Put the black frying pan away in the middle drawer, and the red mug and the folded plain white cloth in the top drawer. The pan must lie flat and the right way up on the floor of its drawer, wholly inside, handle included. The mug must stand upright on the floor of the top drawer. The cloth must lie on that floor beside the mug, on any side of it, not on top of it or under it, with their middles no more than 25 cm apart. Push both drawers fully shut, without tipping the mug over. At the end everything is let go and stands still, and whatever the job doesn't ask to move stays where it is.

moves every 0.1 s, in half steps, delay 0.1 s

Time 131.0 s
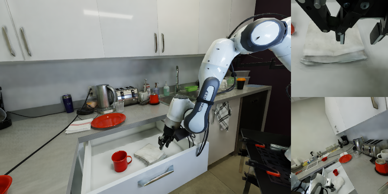C514 R519623405472595514423486438046e607480372

R558396429524502501488
R558410433522502501489
R550432457518502502500
R545432464520502503494
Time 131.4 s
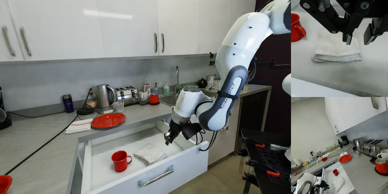C514 R525609395472593525423494436029e614469353

R542430459520502503494
R531444466514502502495
R520462471506502503500
R510478485
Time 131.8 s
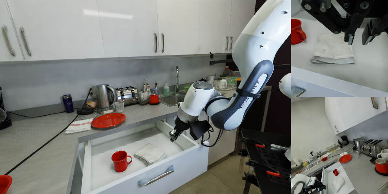C514 R531600390472589535424502435023e622465338

R506484499
R502484502
R499484496
R497486492
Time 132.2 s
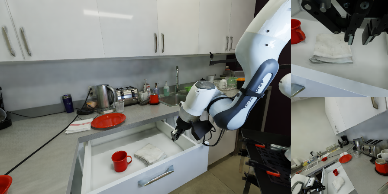C514 R532600390472589536423502436023e623465336

R497490490
R499494492
R501498496
hold
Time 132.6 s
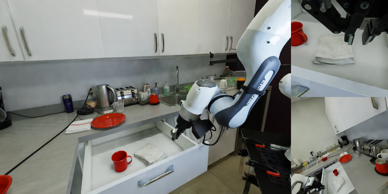C514 R532598389471589535423500436023e625463337

hold
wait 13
R509502477504502501495
R521502452506502503495
R533502426506504503488
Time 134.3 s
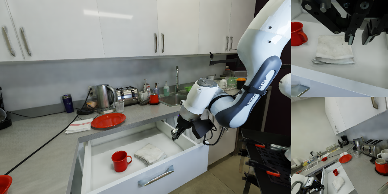C514 R532597388471589536423500436020e626463336

R541506411505504505492
R543506409507506505494
R533504438505506505500
R532514444505506505493
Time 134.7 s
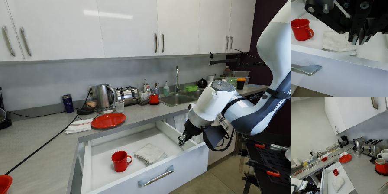C514 R538598374470588538423501437010e631463325

R532522446505508505493
R537530438507508507494
R527524453505506507500
R518544470505506505500
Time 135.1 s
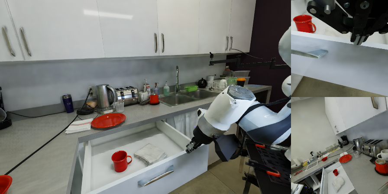C514 R543601364470587540421501438002e635466317

R510564487505504505500
R505584493503504505490
R502572498503504505498
R495578505503504505498
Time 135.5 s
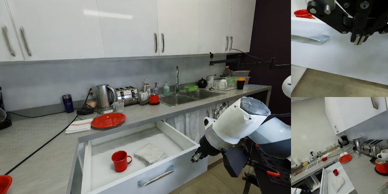C514 R545607360469586542421501439002e635470310

R489584507
R485586506
R479578517
R476568527
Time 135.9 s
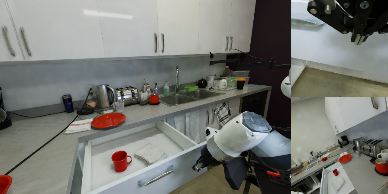C514 R547620360469585543421502439001e627480305

R471546534
R470528538
R470514540
R470508538
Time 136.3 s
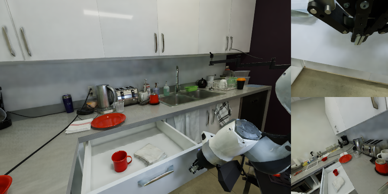C514 R544625365469584544420501440001e621486305

R470506544
R467508552500496500500
R461510565504496503500
R454508586507496505500
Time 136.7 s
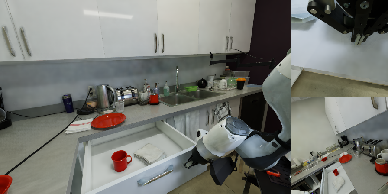C514 R541625371468584544419500441001e616487309

R451508594509496505500
R445506605511494506500
R442506609511494506500
R445506607511494506500
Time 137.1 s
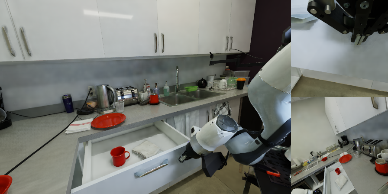C514 R536625381466582546419499441001e611490313

R442506609511494506500
R442506609511494506500
R445506605511494506500
R445506607513494506500
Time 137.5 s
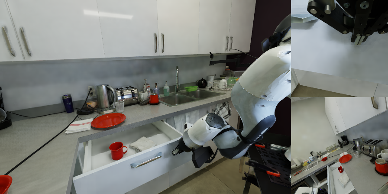C514 R531625393463580548420499440001e605495317

R445506607513494506500
R445506605513494506500
R445506607513494506500
R442504609513494506500
